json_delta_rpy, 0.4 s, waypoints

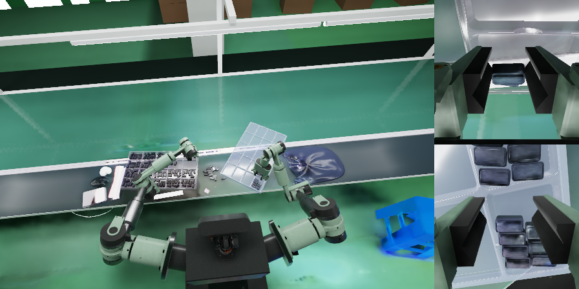R 433 -273 55, 11 -2 -99, -71 -70 -7, 37. L 635 149 45, 29 -3 -96, 11 99 0, 25. Camera -186 23 1361, 56 -3 -83, -10 -100 -3

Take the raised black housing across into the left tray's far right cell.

{"right": {"position": {"x": -0.6, "y": 1.3, "z": -14.4}, "rotation": {"roll": -0.1, "pitch": 0.2, "yaw": 0.1}, "grip": 0.50}, "left": {"position": {"x": 2.1, "y": -0.1, "z": -15.8}, "rotation": {"roll": -0.3, "pitch": -0.2, "yaw": -0.8}, "grip": 0.28}}
